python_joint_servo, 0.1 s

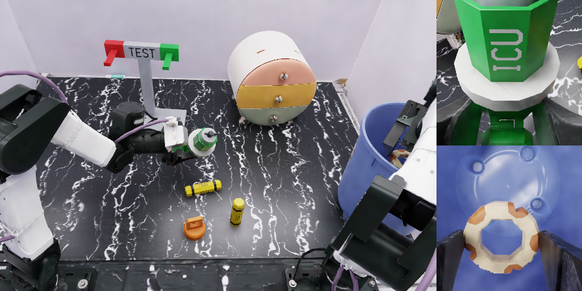R joints -40 62 71 -65 -1 -2, 180 -455 229, 44 -36 -82, -62 -78 1, 70. L joints -29 102 39 45 48 42, 324 5 97, 21 -96 -19, -88 -10 -47, 46. Camera -254 -10 708, 69 -6 -72, -2 -100 6
right.servo_j([-0.700, 1.078, 1.232, -1.143, -0.025, -0.027])
right.gripper.move(0.070)
left.servo_j([-0.504, 1.789, 0.687, 0.779, 0.829, 0.735])
left.gripper.move(0.046)

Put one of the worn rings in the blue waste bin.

right.servo_j([-0.700, 1.034, 1.143, -1.018, -0.019, -0.005])
right.gripper.move(0.029)
left.servo_j([-0.499, 1.788, 0.687, 0.780, 0.826, 0.734])
left.gripper.move(0.035)
